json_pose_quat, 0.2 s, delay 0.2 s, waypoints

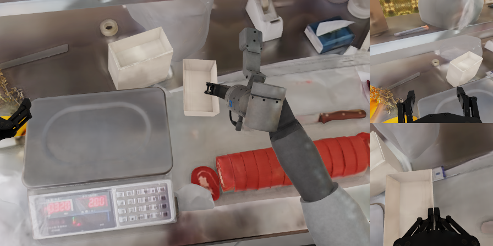R 556 -78 127, 63 18 -75, -10 -95 -31, 1. L 469 331 300, 93 -26 -27, -27 -96 0, 72. Camera 120 47 868, 43 -5 -90, -12 -99 0
{"right": {"position": [0.556, -0.078, 0.127], "rotation": [0.131, -0.932, 0.098, -0.325], "gripper": 0.001}, "left": {"position": [0.469, 0.331, 0.300], "rotation": [0.081, 0.789, -0.110, 0.599], "gripper": 0.072}}

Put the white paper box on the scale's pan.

{"right": {"position": [0.545, -0.067, 0.163], "rotation": [0.137, -0.936, 0.038, -0.321], "gripper": 0.000}}
